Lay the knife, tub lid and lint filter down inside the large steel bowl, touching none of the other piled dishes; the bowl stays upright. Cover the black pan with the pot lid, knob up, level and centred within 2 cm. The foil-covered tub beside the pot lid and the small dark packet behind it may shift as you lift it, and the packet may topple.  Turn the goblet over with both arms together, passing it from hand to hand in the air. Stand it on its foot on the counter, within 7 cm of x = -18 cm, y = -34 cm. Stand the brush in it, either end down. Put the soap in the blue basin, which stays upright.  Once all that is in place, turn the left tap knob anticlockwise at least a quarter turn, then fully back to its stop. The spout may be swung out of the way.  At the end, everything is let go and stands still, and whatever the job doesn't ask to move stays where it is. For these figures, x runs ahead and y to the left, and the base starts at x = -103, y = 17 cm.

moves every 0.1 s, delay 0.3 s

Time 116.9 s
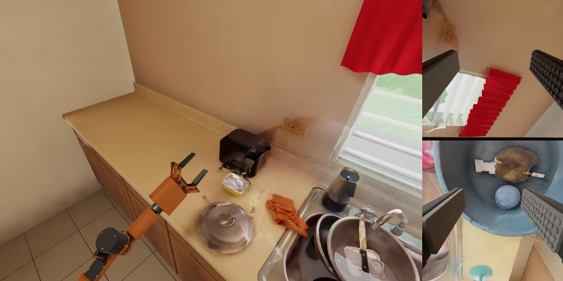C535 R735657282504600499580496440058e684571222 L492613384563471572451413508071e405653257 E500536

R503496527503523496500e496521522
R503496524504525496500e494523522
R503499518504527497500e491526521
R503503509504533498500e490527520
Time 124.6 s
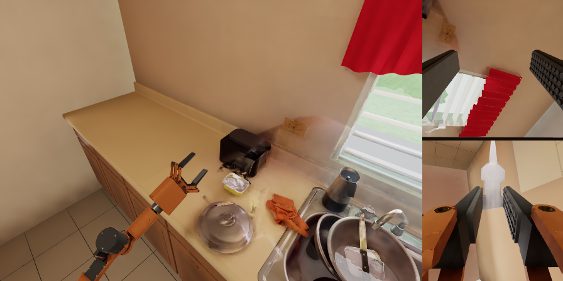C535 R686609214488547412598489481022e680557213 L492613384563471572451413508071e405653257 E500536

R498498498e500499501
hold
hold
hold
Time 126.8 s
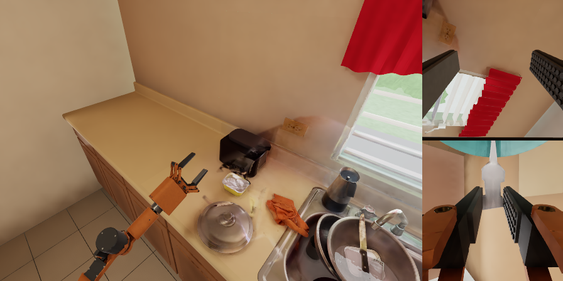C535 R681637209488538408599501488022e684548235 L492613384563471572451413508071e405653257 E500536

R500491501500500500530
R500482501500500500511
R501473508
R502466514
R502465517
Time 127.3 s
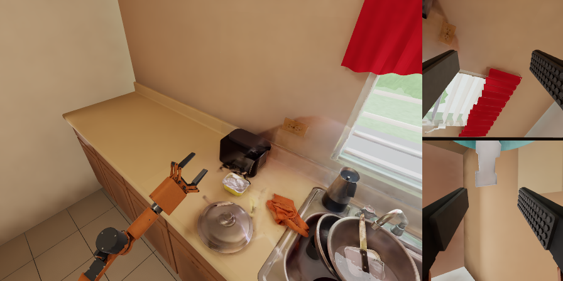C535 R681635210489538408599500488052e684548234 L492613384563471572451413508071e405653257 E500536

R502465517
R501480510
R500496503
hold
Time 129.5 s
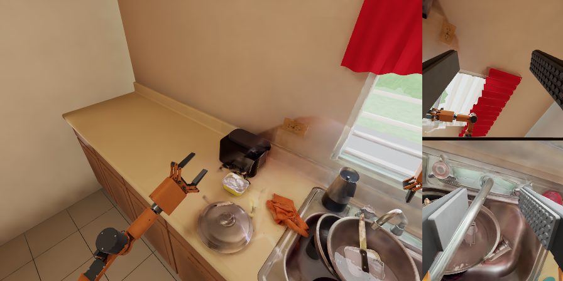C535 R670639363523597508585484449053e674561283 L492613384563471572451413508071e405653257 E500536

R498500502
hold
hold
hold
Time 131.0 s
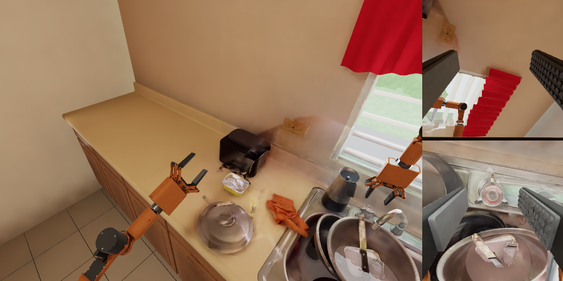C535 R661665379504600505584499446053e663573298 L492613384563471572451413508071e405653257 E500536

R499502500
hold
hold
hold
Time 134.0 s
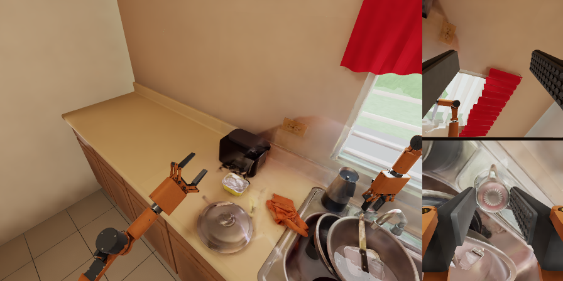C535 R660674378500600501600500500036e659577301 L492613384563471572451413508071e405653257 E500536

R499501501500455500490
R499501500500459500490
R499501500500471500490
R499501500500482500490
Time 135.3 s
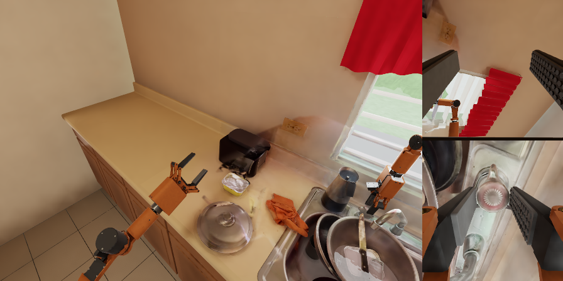C535 R659674378501600500548499588036e659576302 L492613384563471572451413508071e405653257 E500536

R499501500500548500490
R499501500501549500490
R499501500501549500490
R499501500500541500490
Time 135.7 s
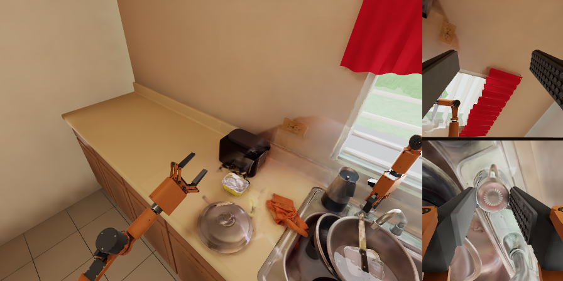C535 R660674378501600500594499534036e659577302 L492613384563471572451413508071e405653257 E500536

R499501500500533500490
R499501500500524500490
R499501500500517500490
R499501500500513500490
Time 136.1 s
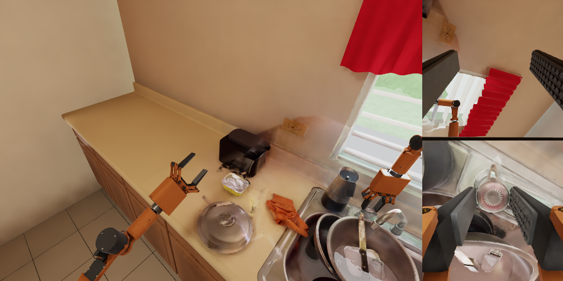C535 R660674378501600501596499473036e659577301 L492613384563471572451413508071e405653257 E500536

R499501500500510500490
R499501500500508500490
R500500500500500500490
R500500500500500500490
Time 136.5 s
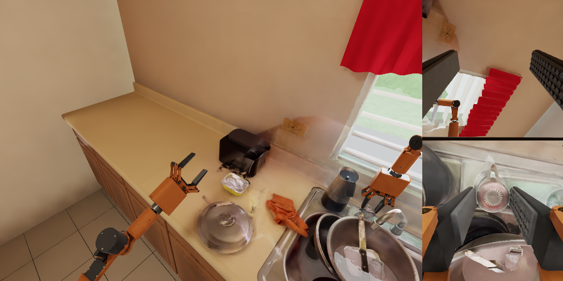C535 R660674378501600501584499446036e659577301 L492613384563471572451413508071e405653257 E500536

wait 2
R499500500500501500519
R499500500500501500519
R499491500500501500518
R499481500500500500507
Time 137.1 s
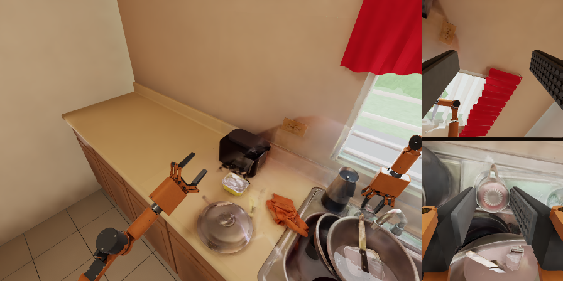C535 R660674378501600501583499445036e659577301 L492613384563471572451413508071e405653257 E500536

R500469501502500499500
R501461502504500497500
R502458501505499495500
R501458501506499495500
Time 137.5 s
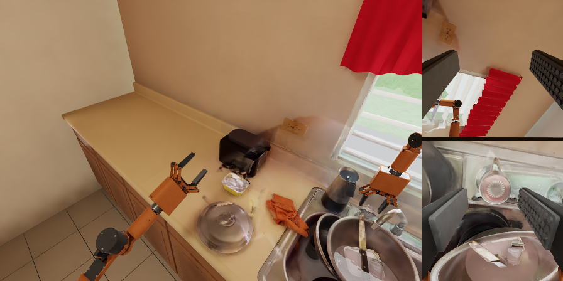C535 R658670377502600500583499444053e660575301 L492613384563471572451413508071e405653257 E500536

R501475501504500497500
R502492500
hold
hold
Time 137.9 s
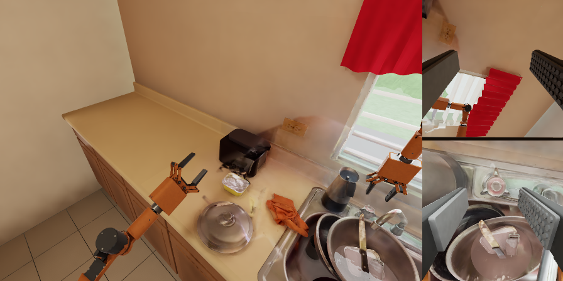C535 R658654378507599508583499444053e665569296 L492613384563471572451413508071e405653257 E500536

hold
hold
hold
hold
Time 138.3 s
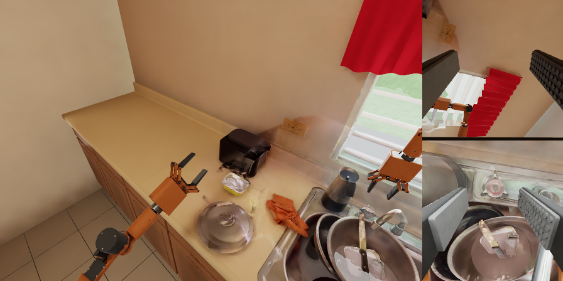C535 R658652378507599508583499444053e666568296 L492613384563471572451413508071e405653257 E500536

hold
hold
hold
hold
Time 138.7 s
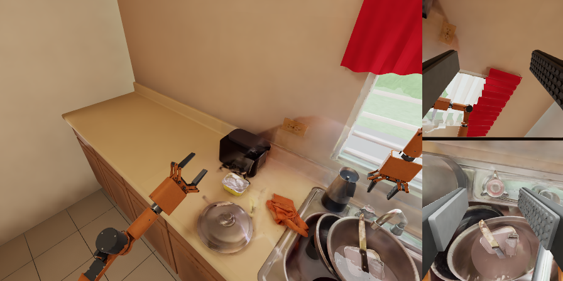C535 R658652378507599508583499444053e666568296 L492613384563471572451413508071e405653257 E500536

hold
hold
hold
hold
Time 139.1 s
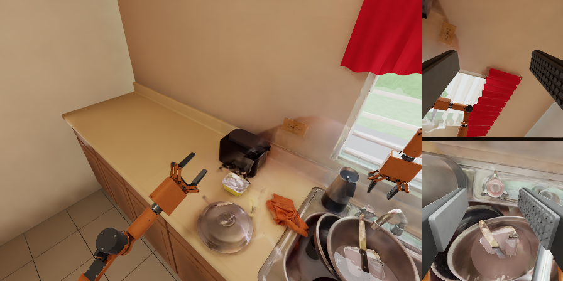C535 R658652378507599508583499444053e666568296 L492613384563471572451413508071e405653257 E500536

done
